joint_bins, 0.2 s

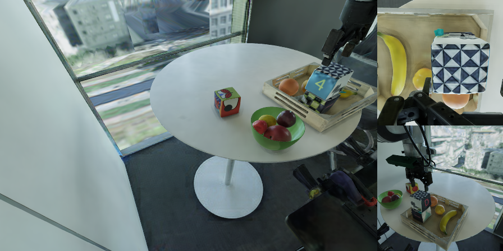R joints -23 -8 13 -144 1 137 -12, 448 -86 199, 0 -2 -100, -4 100 -2, 88. Camera 143 533 496, 66 -24 -71, -42 -90 -9

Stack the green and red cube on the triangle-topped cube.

135 143 141 143 124 129 158 255
